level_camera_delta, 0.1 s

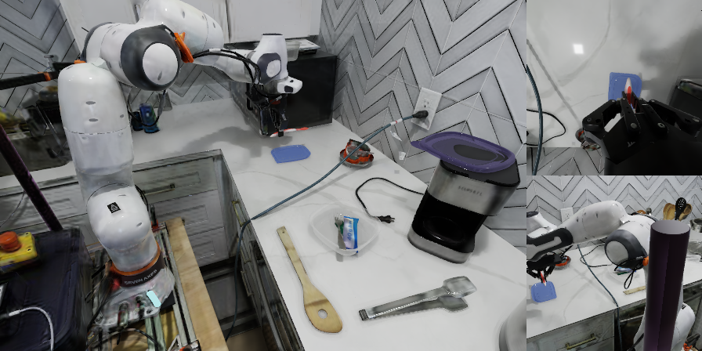R 53 459 927, 8 100 4, -34 -1 94, 15. Camera 578, -2 58 81, 100 3 0

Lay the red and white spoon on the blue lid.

R511566520498503501485
